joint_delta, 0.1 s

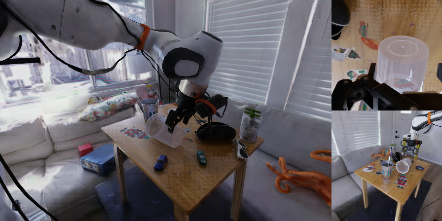R joints -2 4 -16 -108 21 104 -116, 548 -92 91, -1 34 -94, -100 -4 0, 88. Camera 126 -458 399, 65 66 -39, 71 -71 -2

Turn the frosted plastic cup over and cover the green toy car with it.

R500503499502501499498501
